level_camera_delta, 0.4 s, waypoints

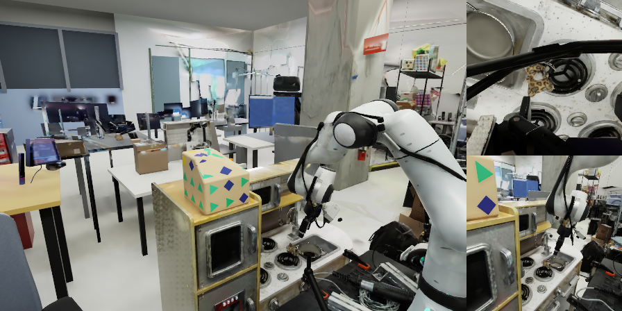R 334 683 1128, -21 97 11, -55 -3 -84, 88. Camera 853, 0 26 97, 100 0 0

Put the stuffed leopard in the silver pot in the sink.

R492526526506501498500
